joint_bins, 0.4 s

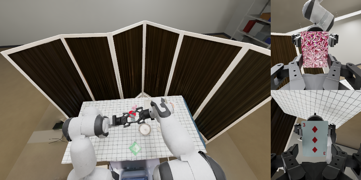R joints -15 -16 21 -146 78 107 -10, 410 4 332, 0 90 -43, -95 -13 -28, 70. L joints -2 25 7 -139 -94 62 134, 420 20 289, 0 -91 42, -95 -12 -28, 52. Camera -40 -45 1158, 68 3 -73, 2 -100 -3

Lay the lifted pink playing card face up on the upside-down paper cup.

129 130 130 128 130 130 127 204 128 128 128 128 128 128 128 125
